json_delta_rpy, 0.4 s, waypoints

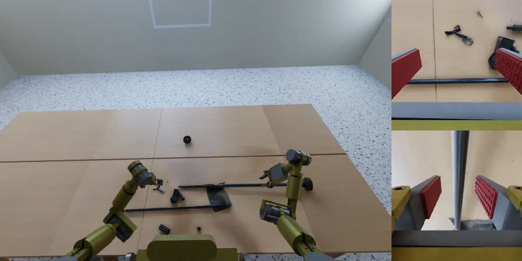R 562 -449 84, 16 38 -91, -99 1 -17, 44. L 509 250 161, 25 0 -97, 1 -100 0, 83. Camera -71 -44 1213, 70 2 -71, -1 -100 -3

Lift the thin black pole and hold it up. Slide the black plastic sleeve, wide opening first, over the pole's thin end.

{"right": {"position": {"x": -0.1, "y": 0.0, "z": 0.0}, "grip": 0.54}, "left": {"position": {"x": -135.5, "y": -52.0, "z": -27.5}, "rotation": {"roll": 0.0, "pitch": 9.8, "yaw": -0.2}}}
